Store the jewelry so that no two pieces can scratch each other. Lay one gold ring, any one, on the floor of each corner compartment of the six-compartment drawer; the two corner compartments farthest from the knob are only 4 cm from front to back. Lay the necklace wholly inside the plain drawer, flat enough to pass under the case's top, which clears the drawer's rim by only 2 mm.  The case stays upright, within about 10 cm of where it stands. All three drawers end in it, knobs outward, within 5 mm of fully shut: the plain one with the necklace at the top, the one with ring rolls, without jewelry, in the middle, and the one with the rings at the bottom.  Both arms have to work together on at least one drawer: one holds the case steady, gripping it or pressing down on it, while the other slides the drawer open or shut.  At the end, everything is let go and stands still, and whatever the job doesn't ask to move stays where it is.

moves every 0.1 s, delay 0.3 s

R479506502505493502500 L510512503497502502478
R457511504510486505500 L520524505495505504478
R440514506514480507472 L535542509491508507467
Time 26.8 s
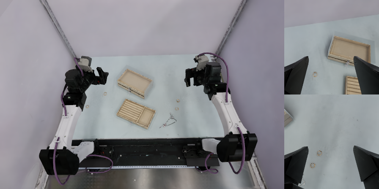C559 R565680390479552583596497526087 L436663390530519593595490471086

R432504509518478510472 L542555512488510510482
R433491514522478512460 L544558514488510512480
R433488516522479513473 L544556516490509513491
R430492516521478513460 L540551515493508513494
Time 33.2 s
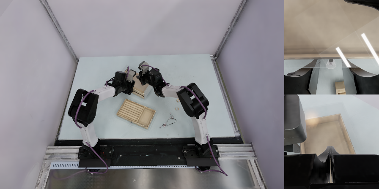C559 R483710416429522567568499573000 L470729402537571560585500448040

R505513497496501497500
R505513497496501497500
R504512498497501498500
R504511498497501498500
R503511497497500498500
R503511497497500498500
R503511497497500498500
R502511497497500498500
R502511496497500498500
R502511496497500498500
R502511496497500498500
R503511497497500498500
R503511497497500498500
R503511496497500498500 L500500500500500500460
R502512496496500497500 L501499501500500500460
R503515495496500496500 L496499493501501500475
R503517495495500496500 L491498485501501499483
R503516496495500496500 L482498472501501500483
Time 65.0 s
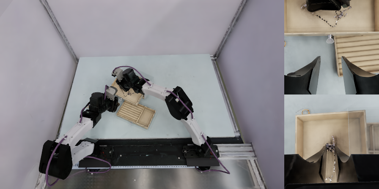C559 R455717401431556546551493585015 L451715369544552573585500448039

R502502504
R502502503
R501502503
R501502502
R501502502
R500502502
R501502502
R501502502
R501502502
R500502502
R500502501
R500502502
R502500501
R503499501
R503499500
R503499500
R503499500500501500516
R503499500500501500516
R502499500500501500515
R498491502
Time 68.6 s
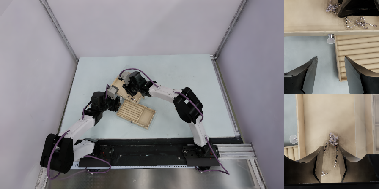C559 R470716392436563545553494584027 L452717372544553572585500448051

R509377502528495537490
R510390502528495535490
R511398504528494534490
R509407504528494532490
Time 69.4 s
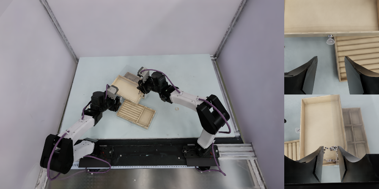C559 R487699389424536554557497582027 L452716372545552573585500448051

R503453513522494522490
R504468516519496518490
R505484519516496515490
R504491517514496512490
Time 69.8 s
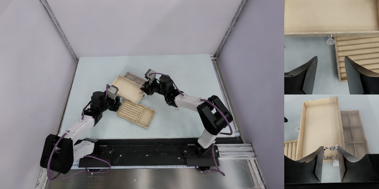C559 R492700389419524553555501584027 L452716372545552573585500447051

R506496517511498509490
R507499515508500505490
R508501513506502503490
R508500511504503501490
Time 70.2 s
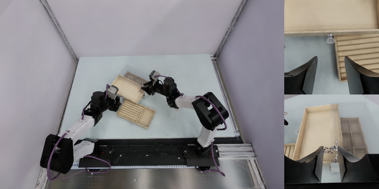C559 R492701391414511550551501586027 L452716372545552573585500447051

R508500510503503500490
R508500511502503500490
R508500511501503500490
R508501510501503499490
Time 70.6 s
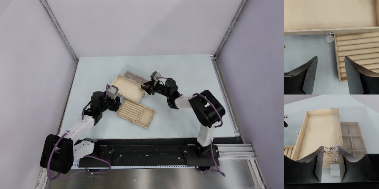C559 R493701392413504549549499587027 L452716372545552573585500447051

R508501510501503499490
R508501510501503499490
R508501510501503499490
R507500510501503499490
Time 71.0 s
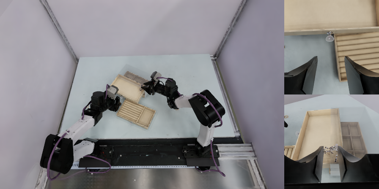C559 R493702392413504549549499587027 L452716372545552573585500447051

R507500510501504499490
R507499510501504499490
R507499510501504499490
R507499510501504499490
R506499509501503499490
R506499509501503499490
R506499509501503499490
R506499509501503499490
R506499509501503499490
R506499509501503499490
R506499509501503499490
R506499509501503499490
R505499509501503499490
R505499509501503499490
R506499509501503499490
R501499503501502499490 L501489502504499497500
R497499497501500499490 L502479504507499495500
R493498492501499499490 L503469506511499493500
R489498487501497499490 L503464507513499491500
R484497482501496499490 L504466508512499491500
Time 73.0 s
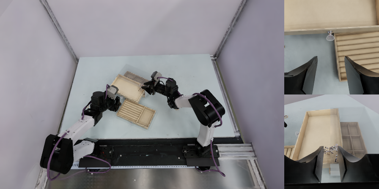C559 R493702393413504549549499587027 L452716372545551573585500447051

R481496479500496499490 L503469509511499491500
R477495479499496498490 L502478508508499492500
R473493479498495498490 L500482507506498494500
R474490483498495498490 L499487506505498495500
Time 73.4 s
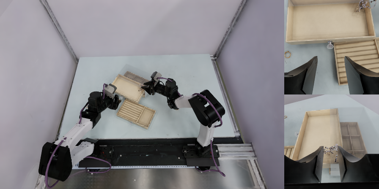C559 R493702392414504551551498586027 L454706373548539578585501447051

R477475492503498501490 L498490505504498496500
R477466497506498503490 L498493505503498497500
R476463497506498503490 L498495505502498497500
R475461497506498504490 L497496504502498497500
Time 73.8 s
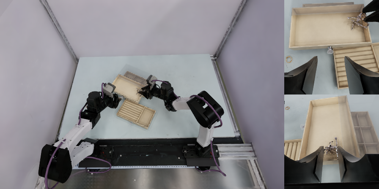C559 R489708387414514549550502587026 L454703373550535579585501447051

R474457498507498505490 L497496504502498497500
R474453500509499506490 L498497504501498498500
R472447502510499507490
R471446501511498508490 L500502500
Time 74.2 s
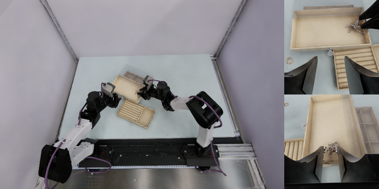C559 R486711386416521549551504586026 L454702374550533580585500447051

R471445501511498509490 L499503500
R473444501511497510490 L499504500
R475444501512497511490 L499504499
R476443502512496512490 L499504499
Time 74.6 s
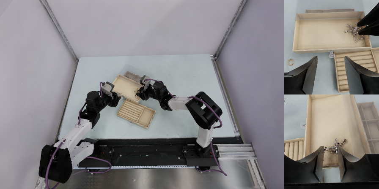C559 R483711386418527551554504584026 L454700375549531581585500448051

R477443501513496512490 L499503499
R478443501513495512490 L499503499
R478444501513495513490 L499503499
R478444501513495513490 L499503499
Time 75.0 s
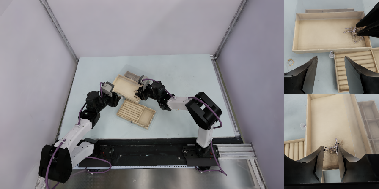C559 R482711386420529552555504583026 L454700375549531581585499448051

R479444502513495513490 L499503499
R483447503513496512490 L499503499
R489454504511498511490 L500503499
R494464503509498509490 L500503499
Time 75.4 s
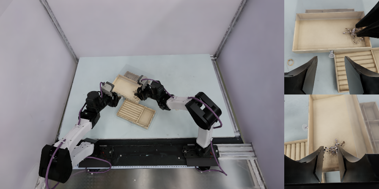C559 R480710385419528551554503584026 L454700375549531581585499448051

R495473502507498507490 L500503499
R496484501505499505490 L500503499
R498493501503500503490 L500503499
R500498501 L500502499
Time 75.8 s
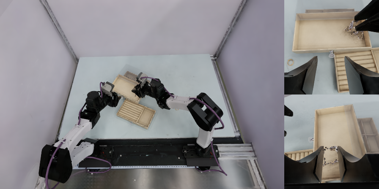C559 R477701386416519551553501585026 L454700375549531581586499448051

L500502499
R501505500 L500502499
R501506499 L500502499
R501506499 L500502499
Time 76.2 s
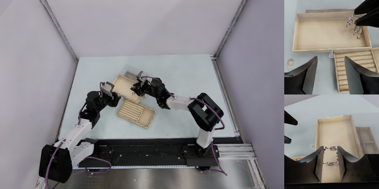C559 R476696387415513551552499586026 L454701375549531581586499448051

R501506499
R501506499
R501506499
R501506500
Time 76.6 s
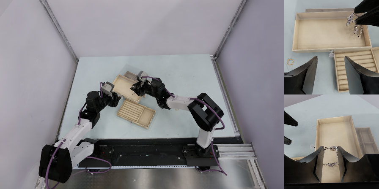C559 R476696387415512551552499586026 L454701375549532581586499448051

R502506500
R502506500
R501506499
R501510500500499498490
R500515500501498497490
R499518500503498496490
R498521502505498496490
R495523503506497495490
R492523504507497495490
R488518506506497496490
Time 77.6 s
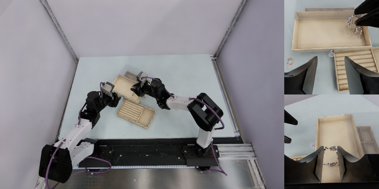C559 R476698386415513551551499586026 L454701375549532581586499448051

R484513509505497498490
R481506512505498499490
R478502515505498500490
R476498516505498500490
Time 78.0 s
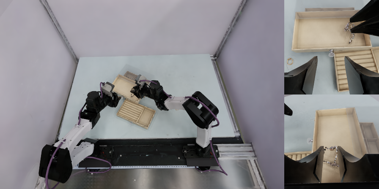C559 R475705387415516550550495586026 L454701375549532581586499448051

R476497517505499500490
R476496517504500500490
R477498516503500499490
R478501516
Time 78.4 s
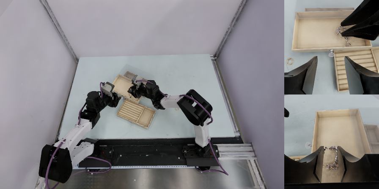C559 R469707390414515549548494587026 L454701375549532581586499448051

R479504517
R480505517
R481506516
R485506513
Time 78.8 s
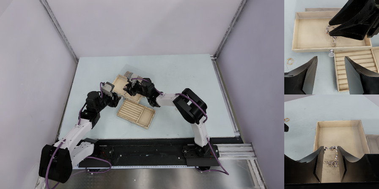C559 R462705393413513548547494588026 L454701375549532581586499448051

R488505511
R493505509
R495503508
R497503507
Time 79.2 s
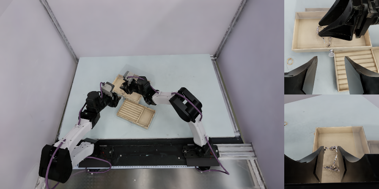C559 R457706396413514548547493588026 L454701375549532581586499448051

R497503506
R497503506
R497502506
R498502505
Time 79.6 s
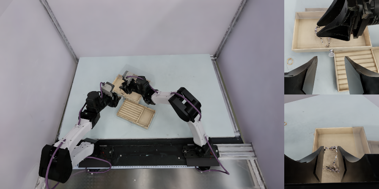C559 R456706396413514548547494588026 L454701375549532581586499448051

R499502503
R500501502
hold
hold
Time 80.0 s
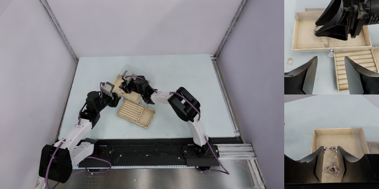C559 R456707397414515549548492587026 L454701375549532581586499448051

hold
hold
hold
hold
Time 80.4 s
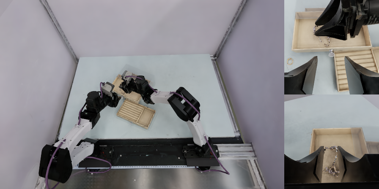C559 R456707398414515549548491587026 L454701375549532581586499448051

hold
R504504498498500497490
R508508497496500494490
R510508496495501492490
R510505496495501491490
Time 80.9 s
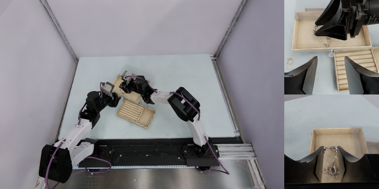C559 R456707398414515549548491587026 L454701375549532581586499448051

R510498497496501492490
R509493498496501492490
R510494497496502491490
R511495496495502491490
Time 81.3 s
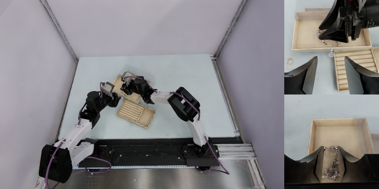C559 R457712397415523548548492588026 L454701375549532581586499448051

R512496496495502490490
R512496496495502490490
R512497495495502490490
R512497494495502490490
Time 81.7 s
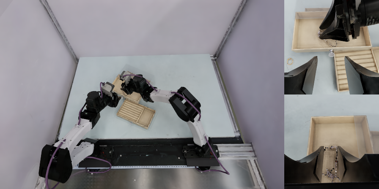C559 R458712397417531547547492588026 L454701375549532581586499448051

R512496494495502490490
R513497493495502490490
R513498493494502490490
R514498492494501490490
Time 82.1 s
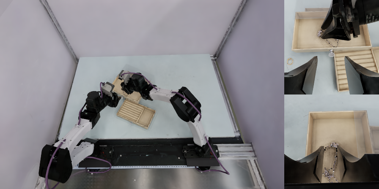C559 R459713397421539547548492588026 L454701375549532581586499448051

R514499492494501490490
R514500491494501489490
R514500491494502489490
R514501491494502489490
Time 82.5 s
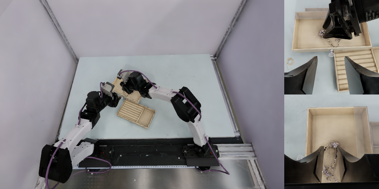C559 R460713397424546546548491587026 L454701375549532581586499448051

R513502491494501490490
R513503492494501490490
R512503492494501490490
R511504493494501490490
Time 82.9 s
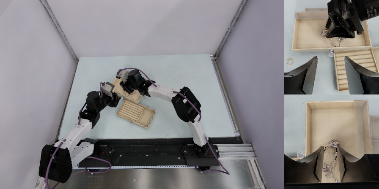C559 R462713396429554545548491587026 L454701375549532581586499448051

R510505493494501490490
R510508493493501490490
R510511492493501489490
R511511492493501489490
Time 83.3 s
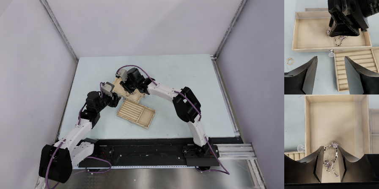C559 R464712395434561543548491587026 L454701375549532581586499448051

R511511492493500489490
R512511491493500489490
R512512491493501489490
R513512491493501489490
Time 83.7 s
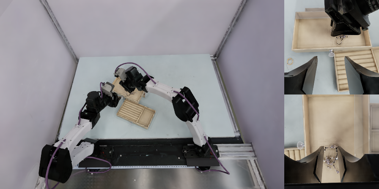C559 R465712394439568541549491587026 L454701375549532581586499448051

R513513490493501489490
R514513490492501488490
R515514489492501488490
R516514489492501488490
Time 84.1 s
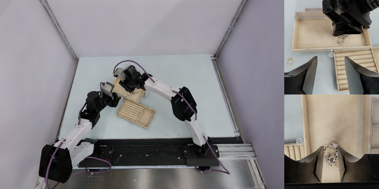C559 R466712394444573539549491587026 L454701375549532581586499448051

R517515488492501488490
R516514489492501488490
R515513489492500489490
R515513489493500489490
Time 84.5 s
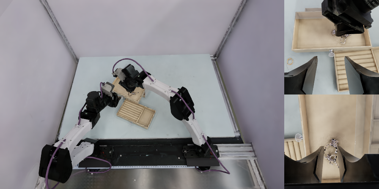C559 R468713393450579536549491587026 L454701375549532581586499448051

R514513490494500490490
R513512490494501491490
R511512491495501493490
R511512492495500494490
